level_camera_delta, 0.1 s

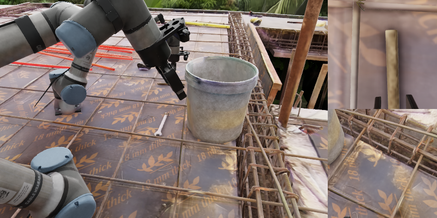R 37 312 605, 45 88 16, 31 1 -95, 88. L 60 665 1494, 0 100 0, -7 0 -100, 28. Camera 728, 0 52 85, 100 0 0

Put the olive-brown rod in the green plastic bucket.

R500500500500500500501 L499504499500500500508
